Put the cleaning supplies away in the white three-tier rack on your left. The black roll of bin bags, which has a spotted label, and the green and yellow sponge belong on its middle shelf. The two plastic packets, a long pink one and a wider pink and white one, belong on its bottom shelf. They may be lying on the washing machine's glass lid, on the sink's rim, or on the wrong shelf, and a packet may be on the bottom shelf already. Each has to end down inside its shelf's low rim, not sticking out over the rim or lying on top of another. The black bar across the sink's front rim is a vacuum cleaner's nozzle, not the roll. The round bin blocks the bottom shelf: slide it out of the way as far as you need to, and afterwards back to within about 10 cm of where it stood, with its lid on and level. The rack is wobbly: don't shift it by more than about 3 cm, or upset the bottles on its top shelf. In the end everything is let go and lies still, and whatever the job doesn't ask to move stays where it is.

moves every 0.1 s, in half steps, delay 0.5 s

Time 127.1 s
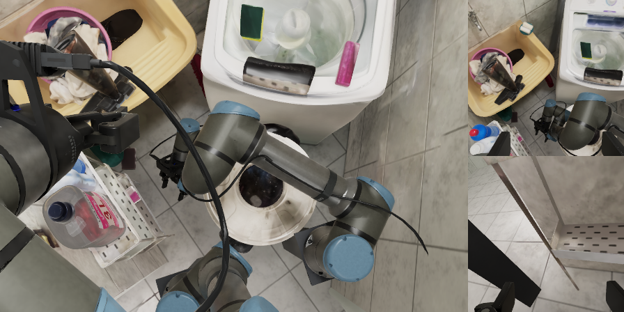C580 R437871273470558424425534556088 L455612285502587549600501495087

R483438543513494506500
R474400567521490508500
R477368585528488512500
R484338599532486511500
R498312606536482513500
R518292609538480511500
R541278604540478512500
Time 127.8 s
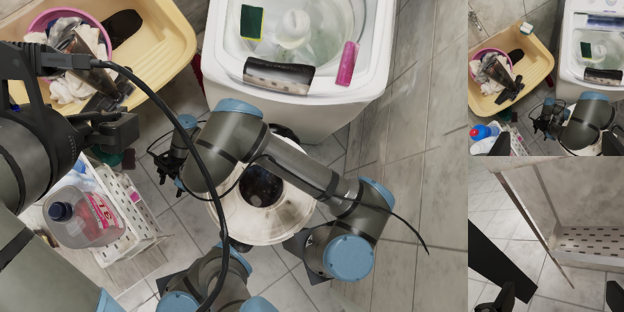C580 R435862279471562427422529556088 L455612285502587549600501495087

R565270598541476510500
R587270586540476505500
R608276571539476503500
R622288554537476502500
R630308540535476502500
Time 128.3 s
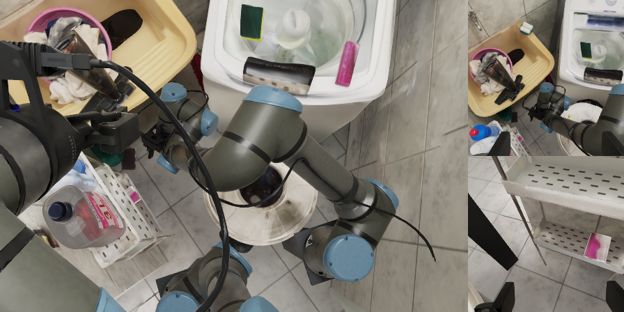C580 R435825299473576441414509550088 L455612285502587549600501495087

R630332527532478499500
R623360515528482498500
R606388508522484496500
R582418503517488499500
R552450501509492498500
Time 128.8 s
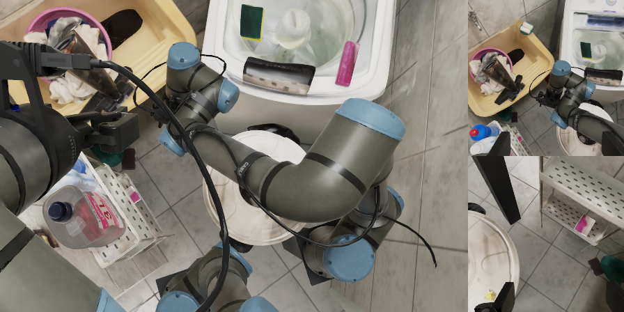C580 R459771317480591464405491531088 L455612285502587549600501495087

R525478499
R506494500
hold
hold
hold
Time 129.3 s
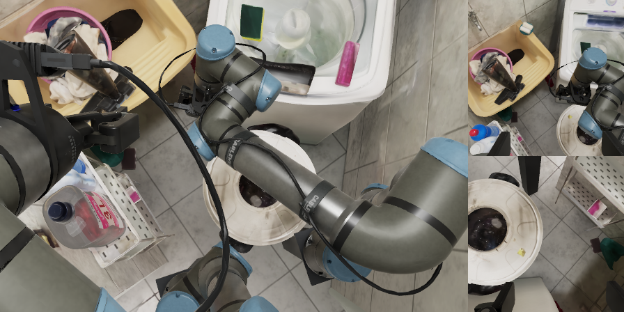C580 R481747319485596478402489518088 L455612285502587549600501495087

hold
R509500511
R538502542499502496500
R579506588498504493500
R626512626493504490500
R672516646490504491500
R712518651486504490500
R745518640483506493500
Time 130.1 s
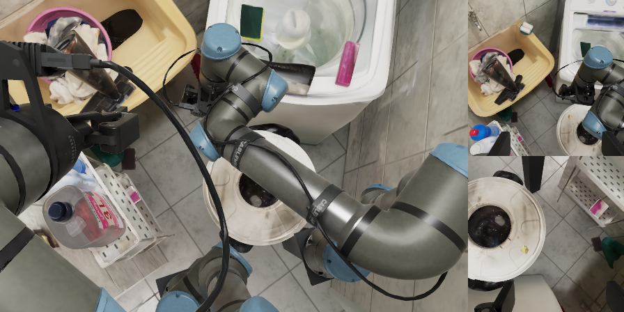C580 R484746321486596477402489518088 L455612285502587549600501495087

R763518619478506496500
R770518587477506500500
R756516558478504504500
R726516533481504507500
R677512514486504506500
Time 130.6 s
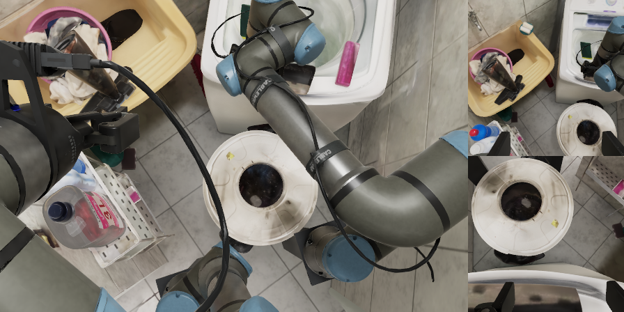C580 R523749352492595470402498521088 L455612285502587549600501495087

R612510501491502504500
R551506498
R513504500
hold
hold
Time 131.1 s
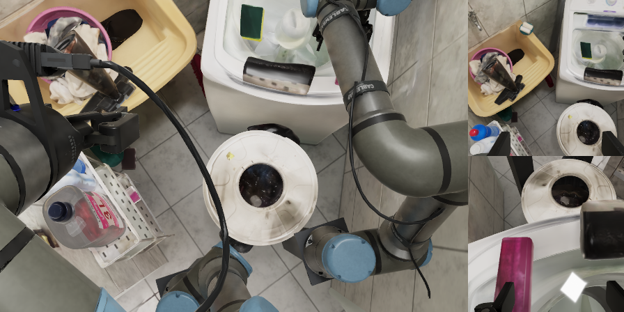C580 R574752365489590457403500525088 L455612285502587549600501495087

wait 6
R497506495513500498500
R495512490527500493500
R494516486531500492500
R495514488523500494500
R496518491511500497500
R496518493
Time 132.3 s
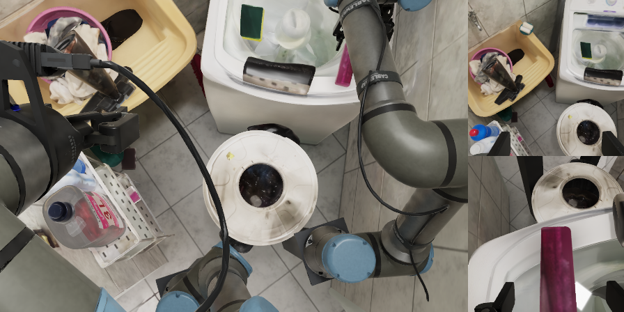C580 R584753365488589455403499526088 L455612285502587549600501495087

R496520493
R496520493
R497514495
R497512495
R497512495
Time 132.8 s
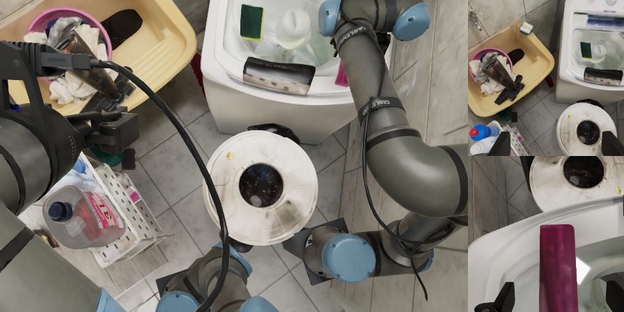C580 R583757363491595470403499525088 L455612285502587549600501495087

R498514493
R497506497500500500460
R498502499500500500460
R498500499500500500460
R498500499500500500460
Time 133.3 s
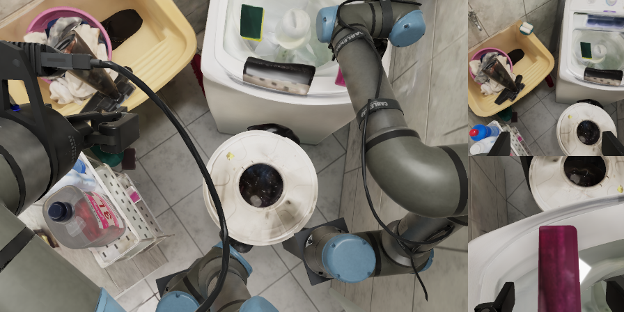C580 R583761362491595470403499525088 L455612285502587549600501495087

R498500499500500500460
R498500499500500500460
R498500499500500500465
R500500500500500500465
R500500500500500500465
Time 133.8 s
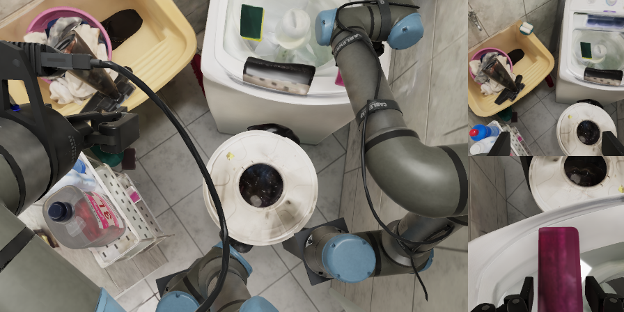C580 R582762361491595470403499525049 L455612285502587549600501495087

hold
hold
hold
hold
R500490500
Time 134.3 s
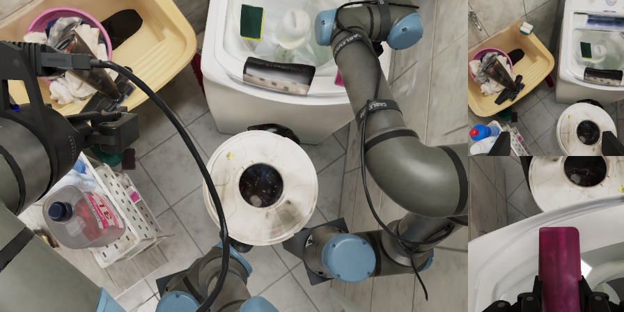C580 R582762361491595470403499525035 L455612285502587549600501495087

R500480500
R500472500
R499470502
R499470502
R499468502
R500478500
R499490502
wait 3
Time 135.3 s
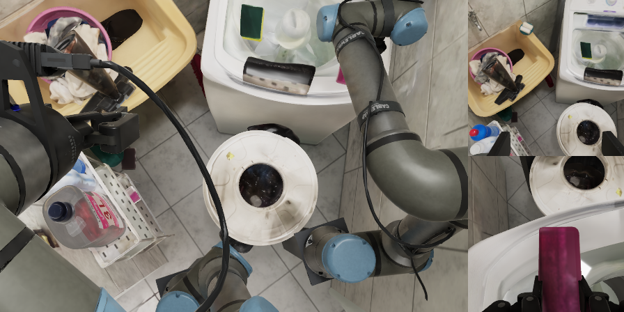C580 R582756361491595470403499525035 L455612285502587549600501495087

R496496499
R485492496500504500490
R466486488501510498490
R447480480499516496490
R431472474500520494490
R418468466498524493490
R409464455498528491490
R405462447496532491490
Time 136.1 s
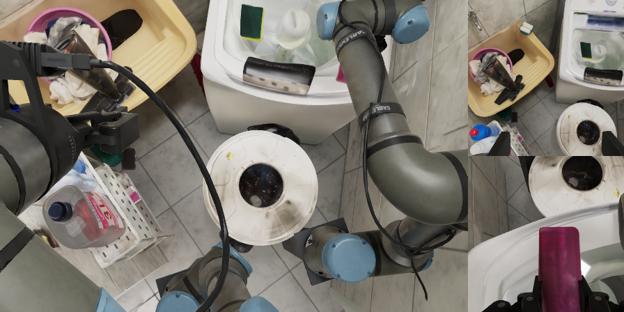C580 R581754361491595470404499527035 L455612285502587549600501495087

R401460440497534489490
R400462435496536491490
R402462428497536489490
R409464426496536491490
R415466421497536489490
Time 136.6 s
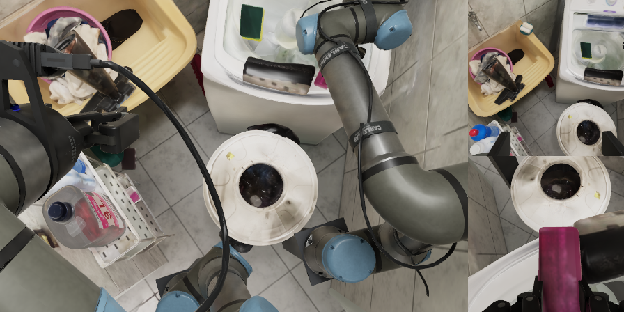C580 R561747352491595471411506546035 L455612285502587549600501495087

R421470421496536491490
R429472421496534491490
R440474426496530491490
R449478431496528491490
R459482440496524493490
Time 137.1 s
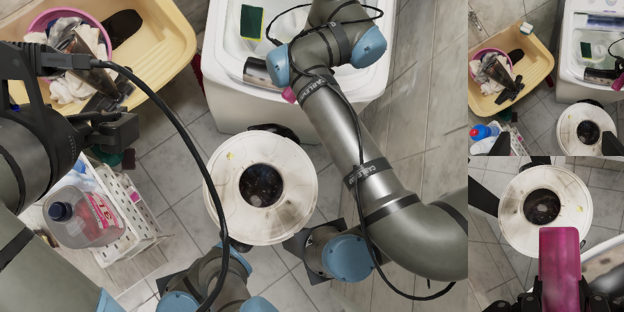C580 R540739337490595471428514568035 L455612285502587549600501495087

R469486449497520495490
R478490462497514495490
R488494476499510496490
R495498488
R501500496
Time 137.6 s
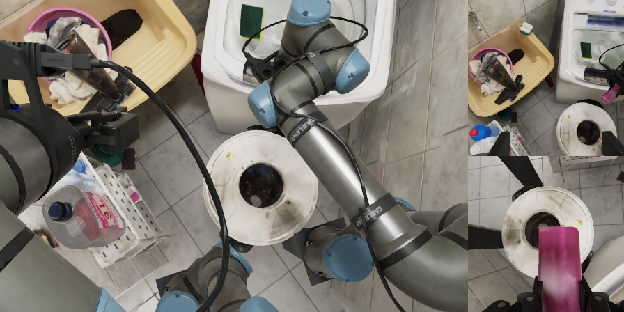C580 R526733321490595471448520583035 L455612285502587549600501495087

hold
hold
hold
R496504501
R476514505496504501490
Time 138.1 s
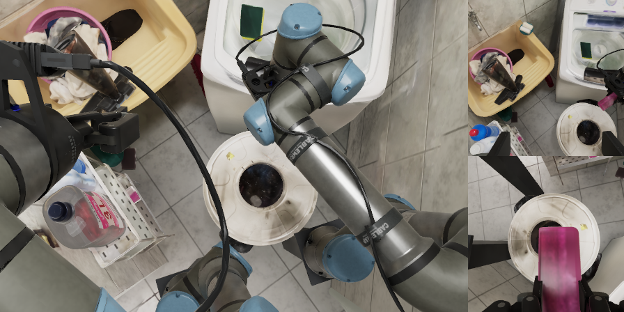C580 R523732315491595470454522586035 L455612285502587549600501495087

R445530511491510502490
R413550514487518500490
R387568515484522499490
R366588511480526498490
R348606506473530498490
R335626494470534495490
R326642481467536492490
R325658464464536487490
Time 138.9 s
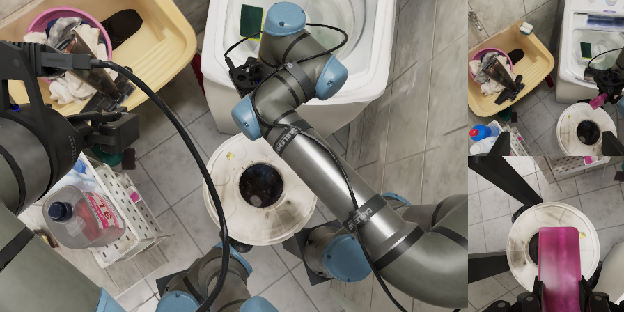C580 R510740318487593465462528588035 L455612285502587549600501495087

R328670446461536484490
R340680428460536480490
R353686411459536478490
R372692396458534473490
R394692384456532471490
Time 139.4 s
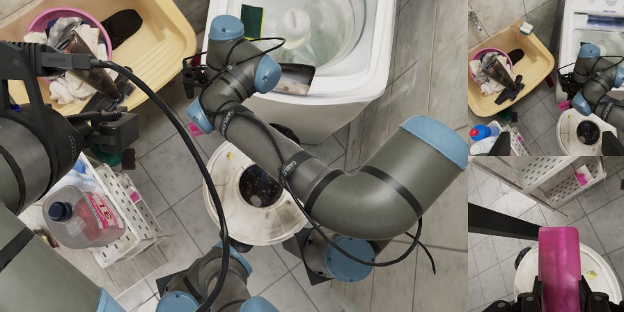C580 R477765316480585451484547587035 L455612285502587549600501495087

R417686376457530469490
R439676372460526467490
R460664374461522468490
R477650379465518469490
R493630390469518470490
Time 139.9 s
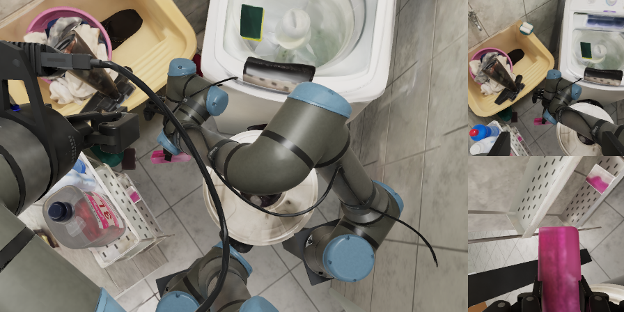C580 R444805298477570432516572568035 L455612285502587549600501495087

R503610403474514474490
R510588422478510477490
R511566441484506483490
R509540463489504488490
R505518483495502496490
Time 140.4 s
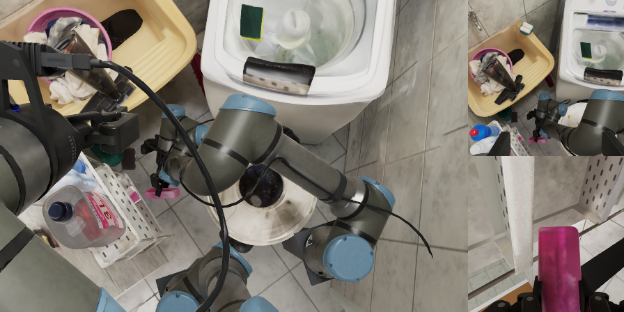C580 R432846268478551417548580536035 L455612285502587549600501495087

R501506496
hold
hold
hold
hold
